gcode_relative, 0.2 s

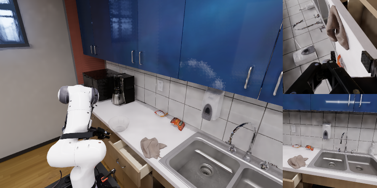R 322 318 276, 63 -75 -19, 13 34 -93, 49. Camera -136 -599 1048, 62 69 -38, 75 -67 0

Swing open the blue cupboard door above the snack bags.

G91 G1 X8.9 Y2.0 Z44.3 A5.1 B-2.4 C2.9 S49.6
